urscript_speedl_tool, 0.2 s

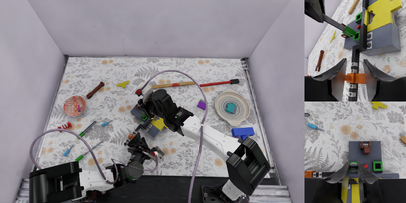R -46 748 357, -67 51 54, 63 0 78, 14. L -54 807 232, 34 18 92, 60 71 -36, 31. Camera 909, 0 89 46, 100 0 0

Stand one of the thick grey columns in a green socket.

speedl(in_tool([-0.006, 0.000, 0.003, 0.00, 0.00, 0.00]), a=5) # right
rq_move(255) # right
speedl(in_tool([0.000, 0.000, 0.000, 0.00, 0.00, 0.00]), a=5) # left
rq_move(169) # left
